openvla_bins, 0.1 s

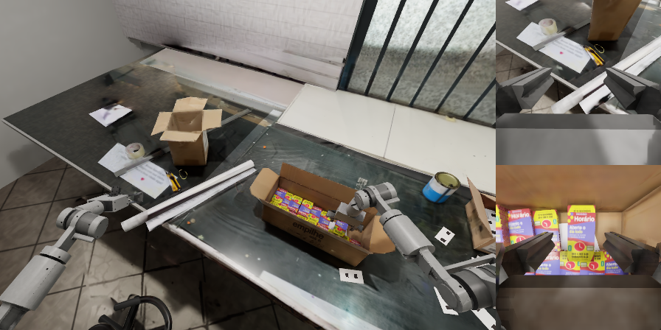R 413 260 1039, 17 44 88, 86 37 -35, 73. L -484 123 979, 0 -6 100, 100 0 0, 74. Base. Camera 1007, 0 -69 -73

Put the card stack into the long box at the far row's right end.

126 118 117 128 128 128 254 128 128 128 128 128 128 254 128 128 128
